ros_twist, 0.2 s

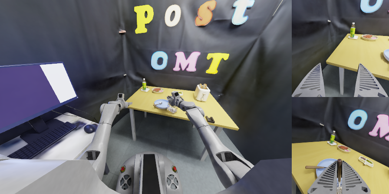R 541 -214 180, 95 17 -25, 24 -92 30, 13. L 514 234 131, 90 1 -44, 0 -100 -2, 119. Base. Camera -242 24 588, 89 0 -46, 0 -100 0

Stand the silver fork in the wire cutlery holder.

right_twist: {linear: {x: 0.003, y: -0.003, z: -0.030}, angular: {x: 0.00, y: 0.00, z: 0.00}}
right_gripper: {position: 0.000}
left_twist: {linear: {x: 0.000, y: 0.000, z: 0.000}, angular: {x: 0.00, y: 0.00, z: 0.00}}
left_gripper: {position: 0.119}
cmd_vel: {linear: {x: 0.000, y: 0.000}, angular: {z: 0.00}}
